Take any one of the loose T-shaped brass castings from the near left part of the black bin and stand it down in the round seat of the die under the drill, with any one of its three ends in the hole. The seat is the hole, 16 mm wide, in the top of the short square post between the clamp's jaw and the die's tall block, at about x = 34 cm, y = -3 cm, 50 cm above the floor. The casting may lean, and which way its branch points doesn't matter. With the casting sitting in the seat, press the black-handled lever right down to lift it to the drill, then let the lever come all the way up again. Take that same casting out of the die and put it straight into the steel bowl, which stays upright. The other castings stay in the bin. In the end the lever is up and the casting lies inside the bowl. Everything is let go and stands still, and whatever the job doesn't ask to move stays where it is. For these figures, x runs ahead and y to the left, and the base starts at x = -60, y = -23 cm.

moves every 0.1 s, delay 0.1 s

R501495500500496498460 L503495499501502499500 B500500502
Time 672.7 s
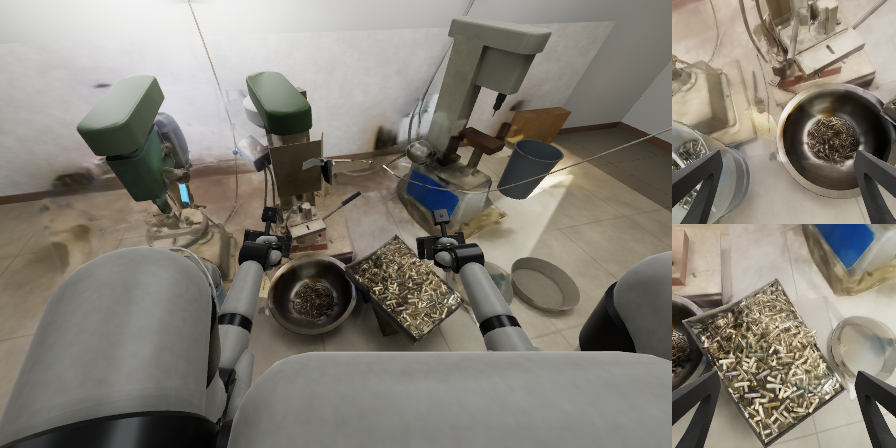C546 R577655384509567574598483504089e572601266 L446654384491566575598518496090e453601266

R502491500499492497460 L506488499503504499500
R504478499498483493460 L514475496506509496500
R506465500497475490466 L521468493507513494500
R510458501497472488482 L527456489510517492500
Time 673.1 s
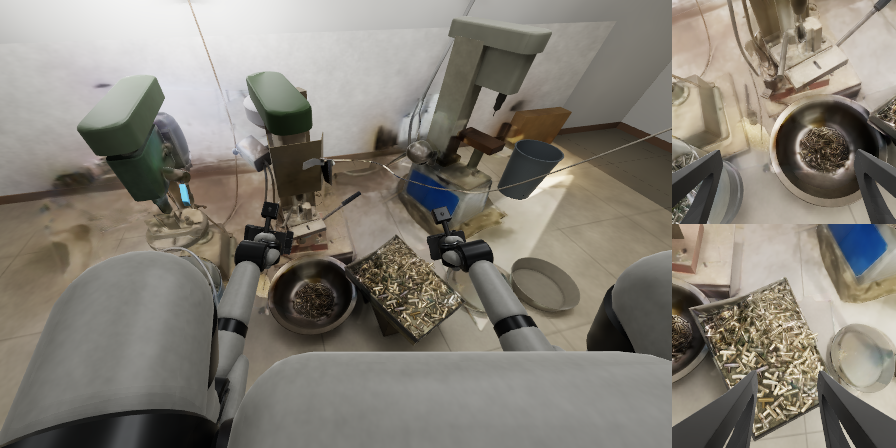C546 R577649383497569572594477525027e581597265 L452645384503560580598512487090e450601261

R513459501498472487495 L531448488512520490500
R509471500498479490500 L532443487514521490500
R506483500499487493500 L532443488514521491500
R501493500499494497500 L535442488514521490500
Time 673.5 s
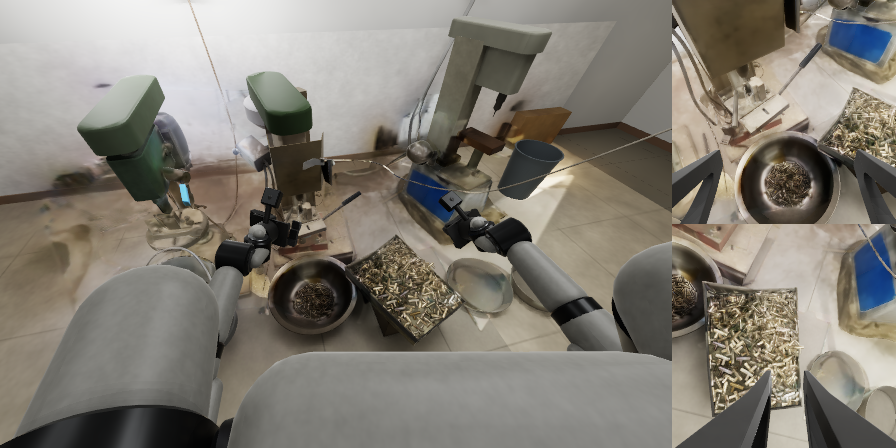C546 R583636383488572568579466550021e596587265 L466622379535541584592502461090e443601253

R496498499500497499500 L534441488514521489500
R497500499 L534441488514521490500
R498500500 L534442487514521490500
L530448489512518491500
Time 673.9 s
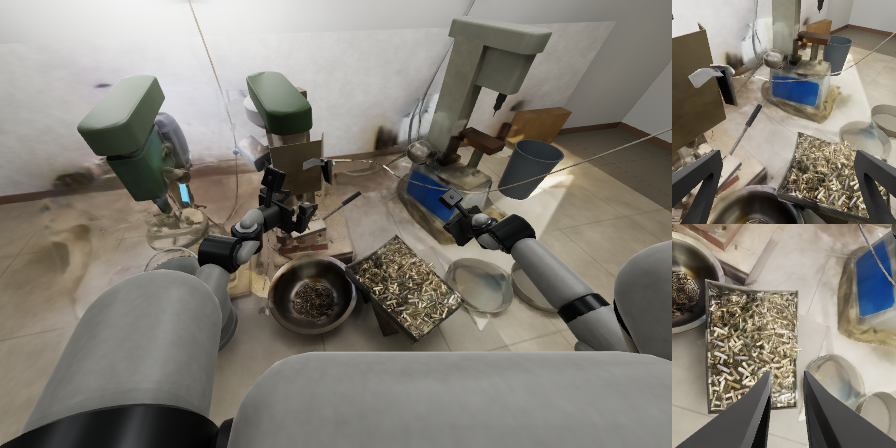C546 R582635383486572568579466552021e597585265 L481599374564518575576497435090e440600251

L524455492511514493500
L516468496508510496500
L511478497506506497500
L505488499503503499500
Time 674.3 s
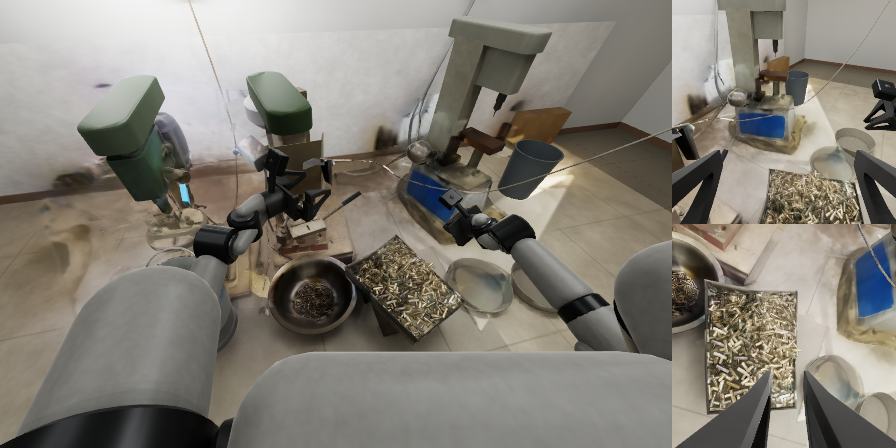C546 R581635383486572568578466552021e597585265 L488586372575505566566498425090e439599252

L502495499e497498502
L502497499
hold
L501498500
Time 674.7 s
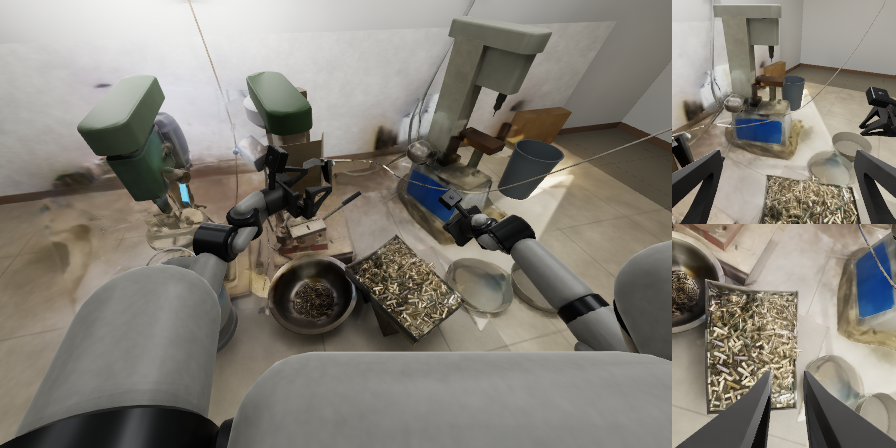C546 R581636383486572568578466552021e597585265 L488585372576504565565498424090e439599253

L501498500
hold
hold
hold
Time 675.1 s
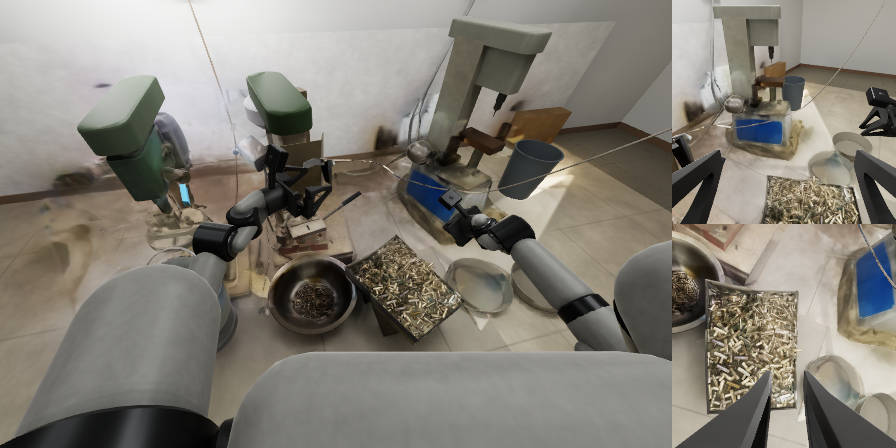C546 R581636383486572568578466552021e597586265 L488585372576504565565499424090e439600253

R500507500e500506501 L500506500e500507500
R500514500e500513500 L500513500e500514500
R499519500e500519501 L500520500e500520500
R499520501e500521501 L500523500e500522499
R500521501e500522501 L500523500e500522499
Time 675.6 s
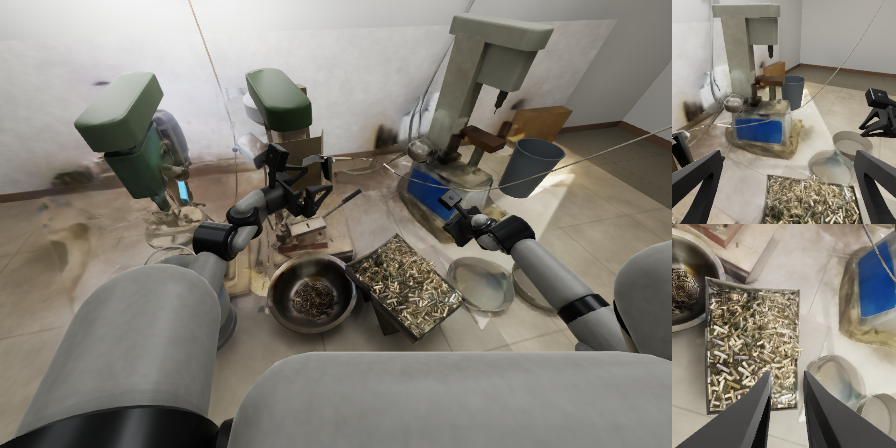C545 R584639383486572568578466553021e600589266 L491588373576504565565499424090e441602254

R500521501e500522500 L500523500e500522499
R500521501e500522500 L500523500e500522499
R500520501e500522500 L500523500e500522499
R500520501e500522500 L500523500e500522499
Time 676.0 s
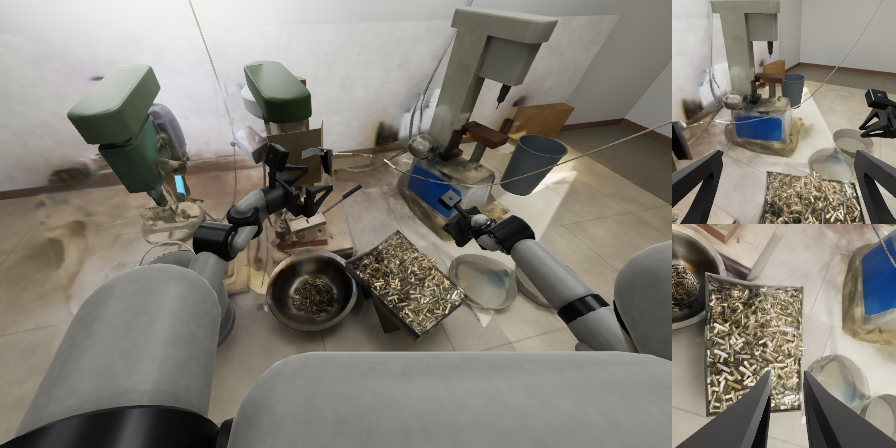C546 R583646383486572568578466553021e600595265 L491594372576504565565499424090e441608253

R500520501e500522501 L499523500e500522499
R500520501e500522501 L499522500e500522499
R501521501e500522501 L499522500e500522500
R501521501e500522501 L499523500e500522500
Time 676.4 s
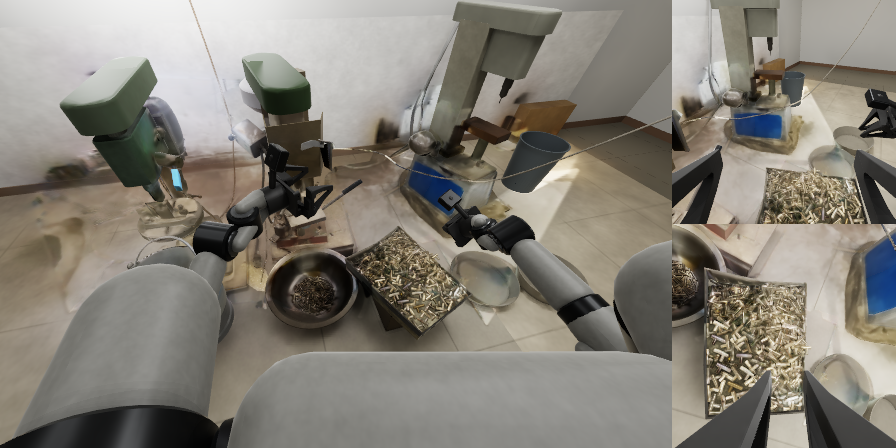C545 R580640385486572568578466552021e596590267 L487589375577504564564499423090e437603256

R501521501e500522501 L499523500e500522500
R500520501e500522501 L499522500e500522500
R500520501e500522501 L499522500e500522500
R501520501e500522501 L499522500e500522500
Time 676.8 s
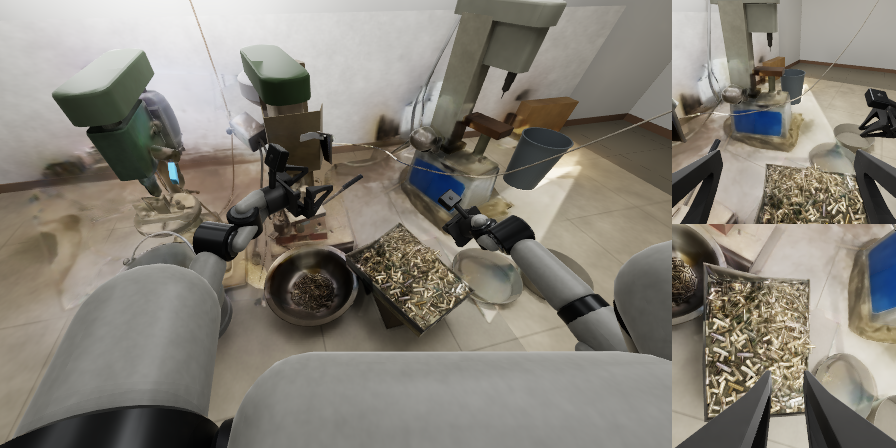C545 R581639384485572568577466553021e599589267 L489588373576504565565499424090e440602254

R501521501e500521501 L499521500e500522500
R501521501e500521501 L499521500e500522500
R500520501e500521500 L499521501e500522500
R500520501e500522500 L499521501e500522500
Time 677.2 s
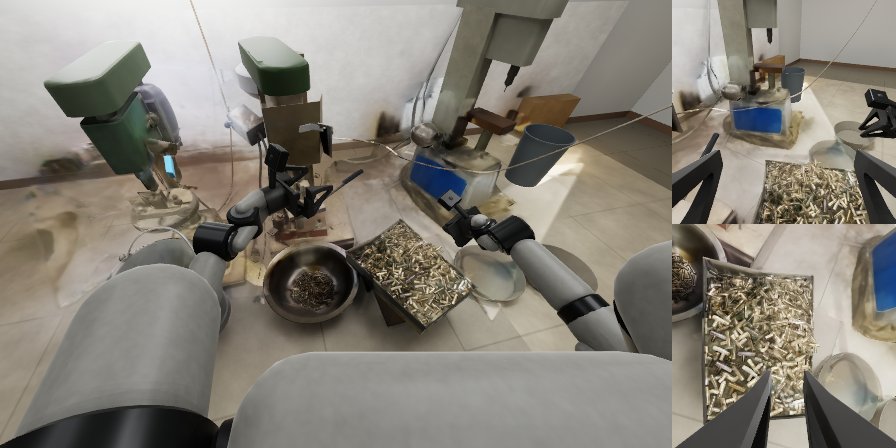C546 R587641382485572568577466553021e604590265 L495589371576504565565499424090e445604252

R501520501e500522500 L499522500e500522500
R501520501e500522501 L499522500e500522499
R501520501e500521501 L499522500e500522500
R501521501e500521501 L499522500e500522500
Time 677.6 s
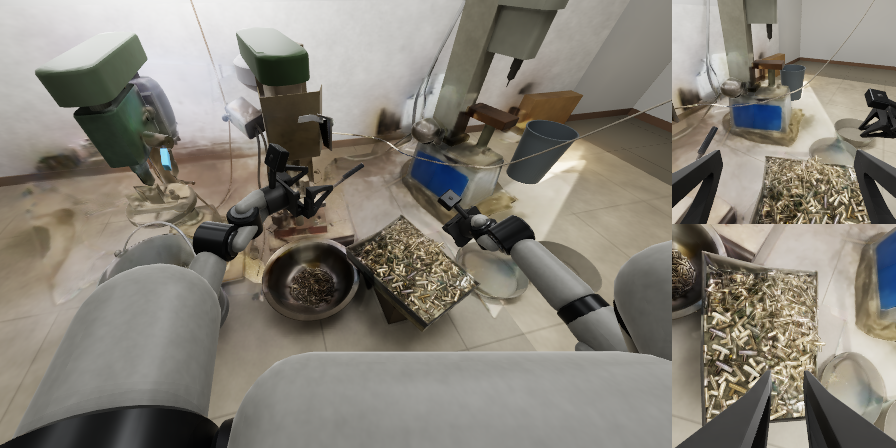C546 R586641383485572568577466554021e603590265 L493589371576504565565499424090e444603252

R501520501e500521501 L499522500e500522500
R500520501e500522500 L499521500e500522500
R501520501e500522500 L500521500e500522500
R501521501e500522500 L500522500e500522500
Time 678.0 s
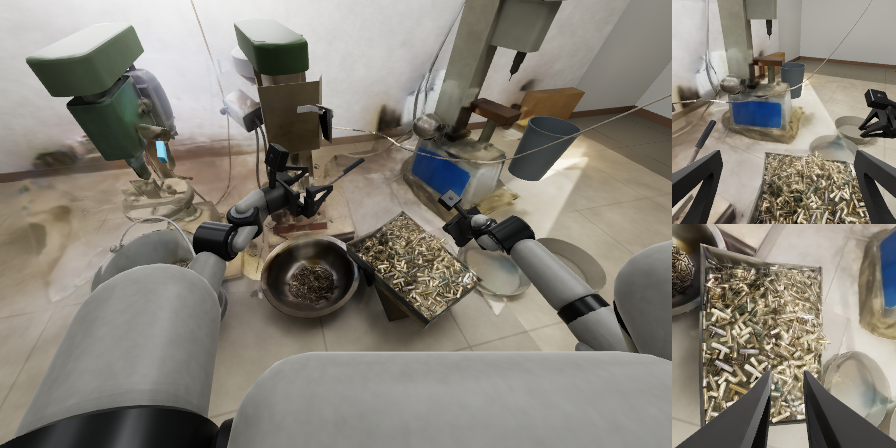C546 R579639378487572568578466552021e594588260 L486587369577503563563500423090e434601251

R501520501e500521501 L500522501e500522500
R501520501e500521501 L500522500e500521500
R501520501e500522501 L499523500e500522500
R500520501e500522501 L499523500e500522500
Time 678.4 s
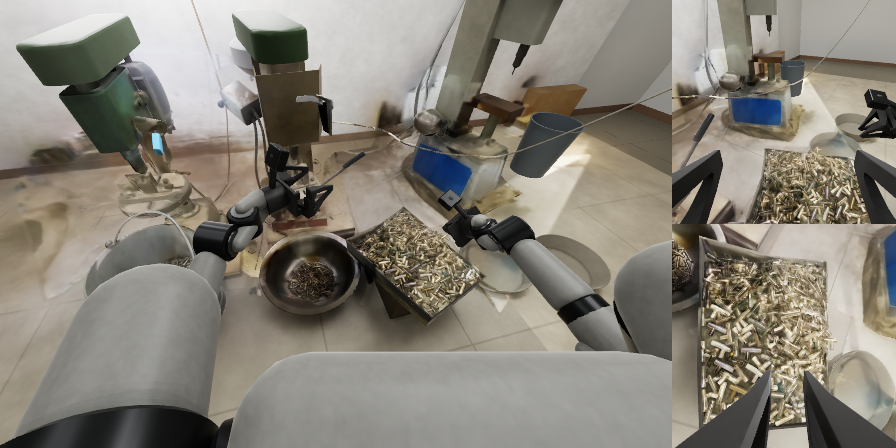C546 R582643387485572568577466553021e599593269 L489592375576504565565500424090e440606256

R501520501e500522501 L499522501e500522500
R501520501e500522501 L499522501e500522500
R501520501e500521501 L500523500e500522500
R501520501e500521501 L500523500e500522499
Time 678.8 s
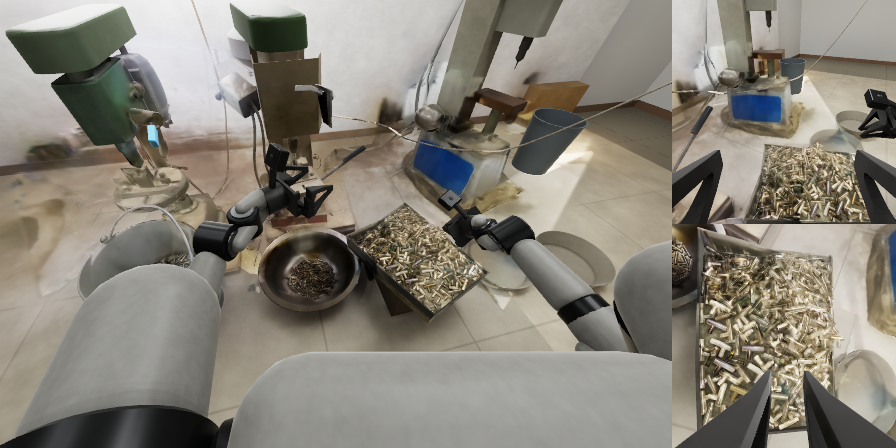C545 R584640386486572568578466553021e600590268 L491589376577504564564500423090e441603257

R501520501e500521501 L499523500e500522500
R501521501e500522501 L499523500e500522500
R501521501e500522501 L499522501e500522500
R500520501e499522501 L499522501e500522500
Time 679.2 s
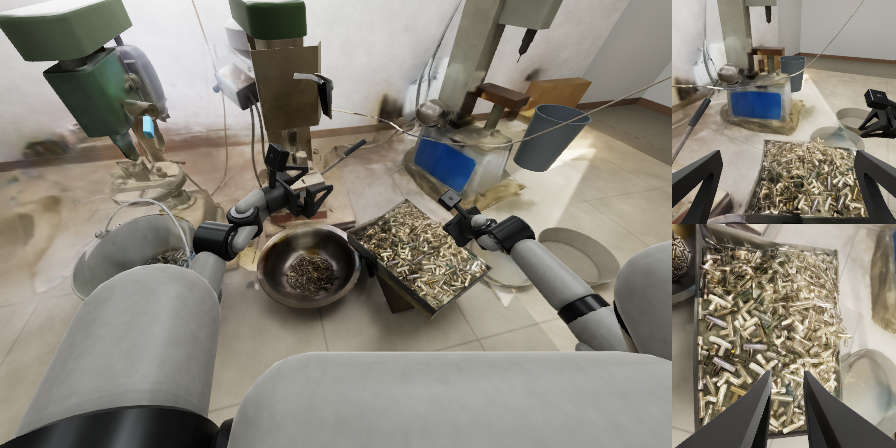C546 R586641383486572568578466552021e601590266 L493589373577504564564500423090e442604255

R500520501e499522501 L499523500e500522500
R501520501e500522501 L500523500e500522500
R501520501e500522501 L500523500e500522500
R501520501e500522501 L499522501e500522500
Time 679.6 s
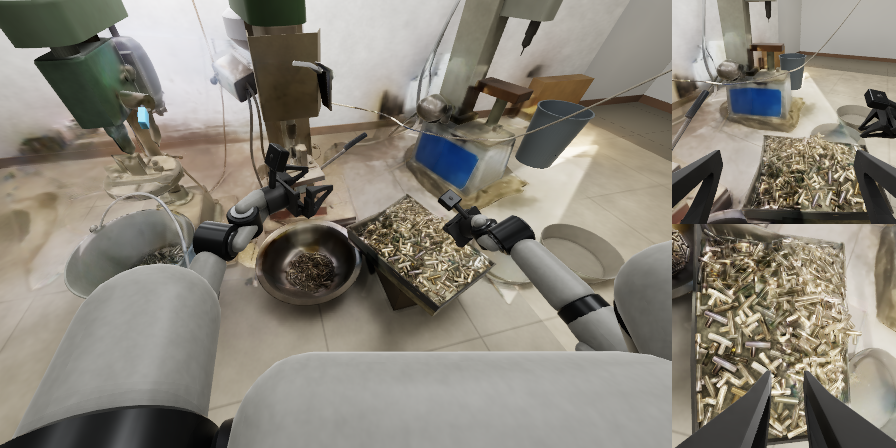C545 R585641383486572568578466553021e601590266 L492589373576504564564500424090e442604254

R500520501e499521501 L499522501e500522500
R500520501e500521501 L499523500e500522500
R501520501e500522501 L499523500e501522499
R501521501e499522501 L500523500e501522500
